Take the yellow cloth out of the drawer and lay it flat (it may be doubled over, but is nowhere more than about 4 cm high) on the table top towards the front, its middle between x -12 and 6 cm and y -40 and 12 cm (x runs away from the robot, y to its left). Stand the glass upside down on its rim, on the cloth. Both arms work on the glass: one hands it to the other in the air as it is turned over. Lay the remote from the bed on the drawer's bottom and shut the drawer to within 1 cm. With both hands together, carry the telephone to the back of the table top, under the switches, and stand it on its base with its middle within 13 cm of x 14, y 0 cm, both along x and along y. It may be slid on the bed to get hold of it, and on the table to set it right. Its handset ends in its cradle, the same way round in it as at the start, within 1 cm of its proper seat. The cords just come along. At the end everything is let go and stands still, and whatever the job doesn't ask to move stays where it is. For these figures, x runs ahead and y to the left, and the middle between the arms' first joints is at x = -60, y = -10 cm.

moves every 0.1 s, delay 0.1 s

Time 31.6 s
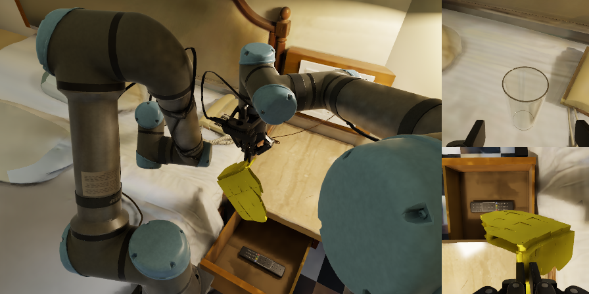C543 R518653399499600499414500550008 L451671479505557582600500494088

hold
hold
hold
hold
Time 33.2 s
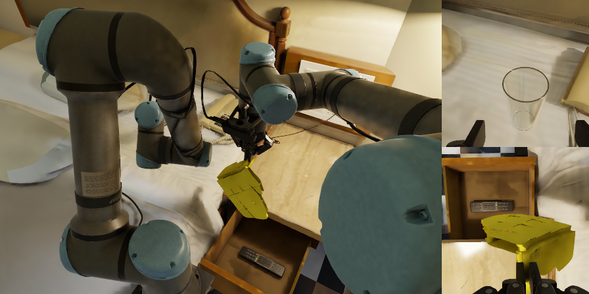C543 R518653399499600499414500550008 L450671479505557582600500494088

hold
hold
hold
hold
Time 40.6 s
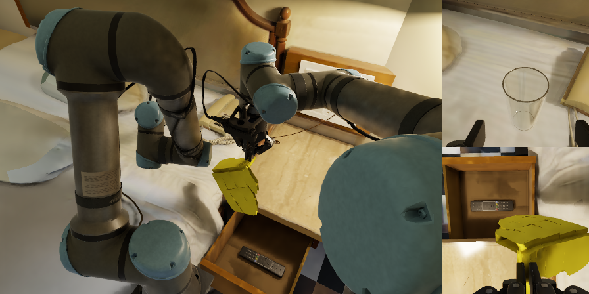C543 R519653401499600499414500551008 L450671479505557582600500494088

R539518535
R544519536
R544519535
R546520532
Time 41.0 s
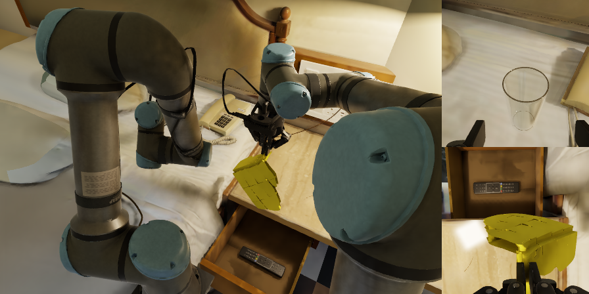C543 R534659413500600499414500551008 L450671479505557582600500494088

R546521531
R548523527
R548524526
R550526521
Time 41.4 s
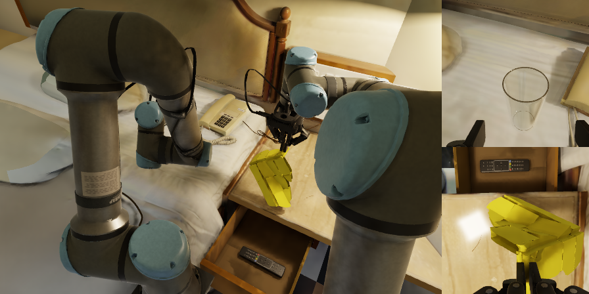C543 R551666424500600499414500551008 L450671479505557582600500494088

R551526518
R552526513
R553527509
R554526504
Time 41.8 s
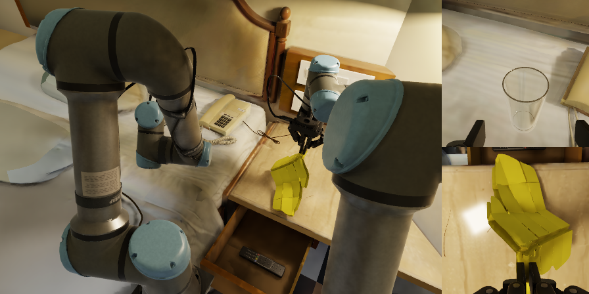C543 R572676430500600500414500551007 L450671479505557582600500494088

R554526500
R554525495
R554524493
R554524489
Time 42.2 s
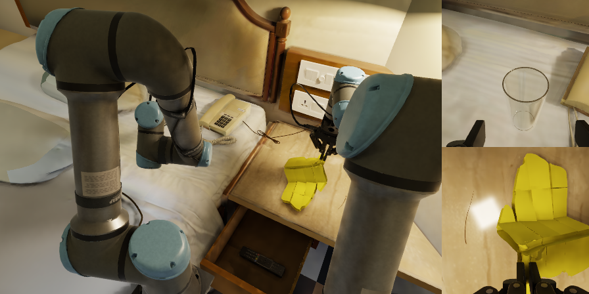C543 R591685429500600500414500551007 L450671479505557582600500494088

R553525488
R550528486
R548529485
R544531485
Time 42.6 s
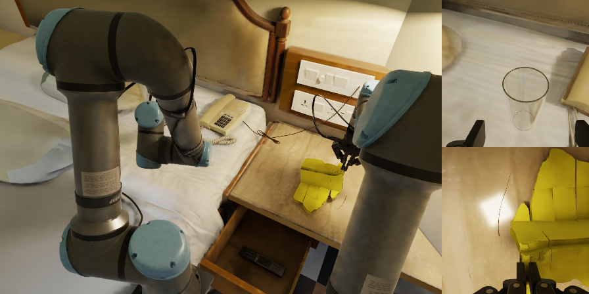C543 R608692426500600500414500551007 L450671479505557582600500494088

R541533485
R535534486
R531534487
R526533488
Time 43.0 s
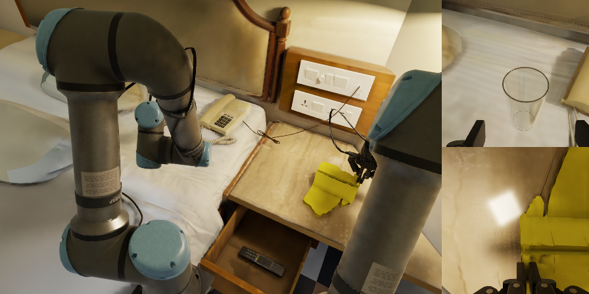C543 R622703421500600500414500551007 L450671479505557582600500494088

R522532490
R518529491
R516526492
R512520493
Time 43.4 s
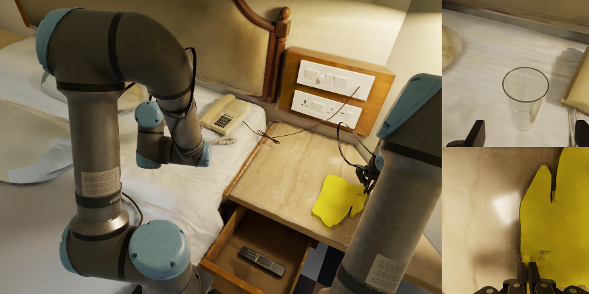C543 R630713417500600500414500551007 L450671479505557582600500494088

R509516495
R503509497
R501505498
R499502499
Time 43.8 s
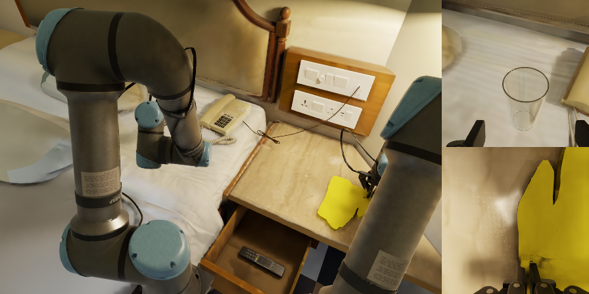C543 R633718416500600499414500551007 L450671479505557582600500494088

hold
hold
hold
R500495500500500500521
R500489500500500500521
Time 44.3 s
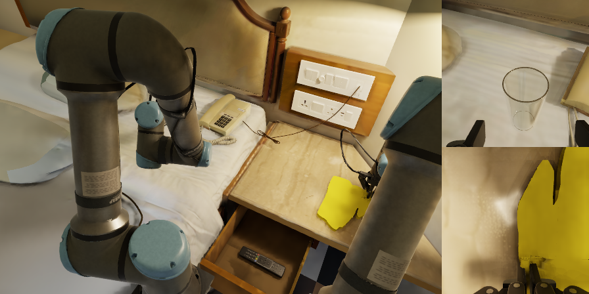C543 R633718416499600499414500551007 L450671479505557582600500494088

R499472499500499500521
R498459498501498500510
R488457489501490500500
R478467480500483500500
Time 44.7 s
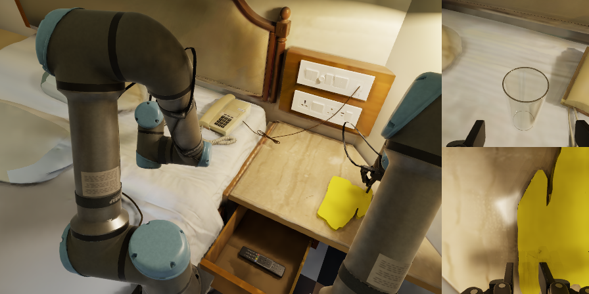C543 R632709415499600499413500549028 L450671479505557582600500494088

R462482465500471500500
R454490458500464499500
R447496451501458499500
R447497451500458500500
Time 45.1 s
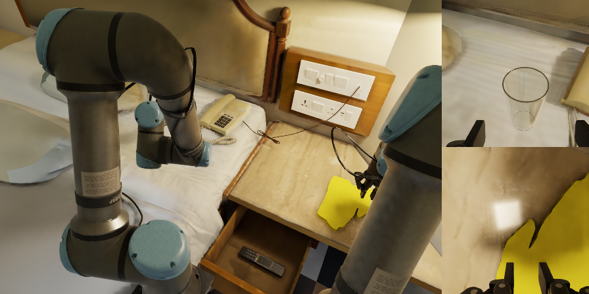C543 R619702402500600499401500515028 L450671479505557582600500494088

R446497450500458500500
R446497451500458500500
R446497450501458500500
R447498450501458500500
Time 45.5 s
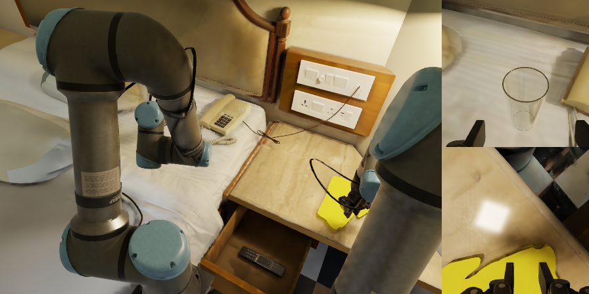C543 R599702384500600499407499462028 L450671479505557582600500494088

R447498450501458500500
R447498451500458500500
R446498451500458500500
R446498451500458500500
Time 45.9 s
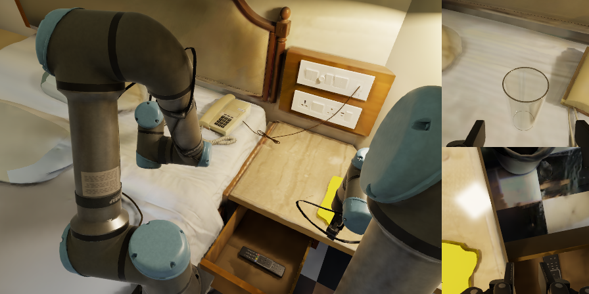C543 R580702366500600499439499421028 L450671479505557582600500494088

R445500451501457500500
R446501452501457500500
R444508456501456500500
R442514461500455500500
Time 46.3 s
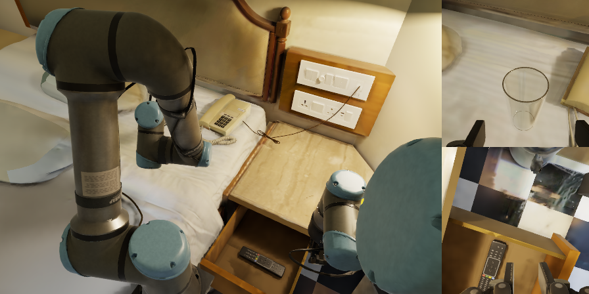C543 R560702348500600500488500401028 L450671479505557582600500494088

R441525469500454500500
R441531474500453500500
R442540481500454500500
R442543485500454500500
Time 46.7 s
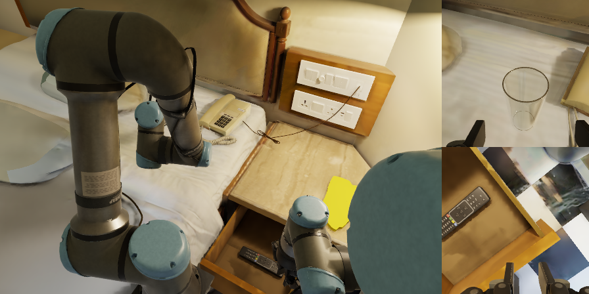C543 R539711337500600500545500411028 L450671479505557582600500494088

R448550490500459500500
R453553491500462500500
R470561494500476500500
R483564497500486500500
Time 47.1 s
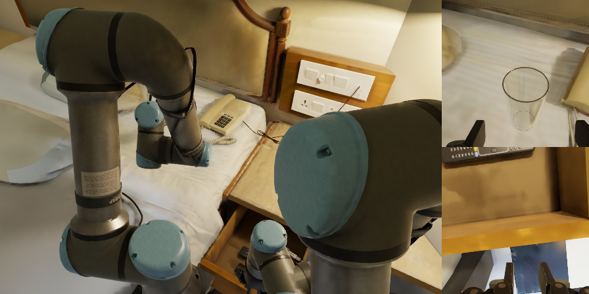C543 R521729334500600500582500443028 L450671479505557582600500494088

R498553502500497499500
R502538506
R507517511
R508507514502500500500
